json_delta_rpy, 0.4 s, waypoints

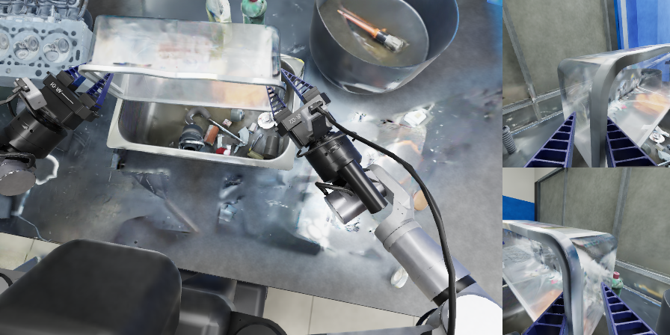R 507 -154 330, 68 71 17, 70 -70 14, 38. L 473 201 331, 81 -57 16, -55 -82 -15, 34. Camera 182 -169 874, 24 6 -97, 17 -98 -2

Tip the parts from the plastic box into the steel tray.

{"right": {"position": {"x": -9.4, "y": 2.1, "z": -5.0}, "rotation": {"roll": -1.3, "pitch": 16.3, "yaw": -0.8}, "grip": 0.00}, "left": {"position": {"x": -3.5, "y": -2.2, "z": -5.1}, "rotation": {"roll": -2.6, "pitch": 16.2, "yaw": -1.3}, "grip": 0.00}}
